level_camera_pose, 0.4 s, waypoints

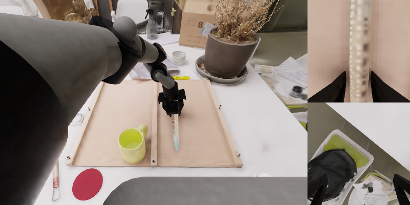R 582 194 311, 0 100 0, -64 0 77, 89. L 81 482 401, 20 95 -25, -98 21 2, 33. Base. Camera 503, -1 72 69, 100 1 0
R645548328500600500436500577089 L520620350520595475402521502033 B500500500

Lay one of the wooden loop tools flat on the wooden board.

L520620350519595476402520502000
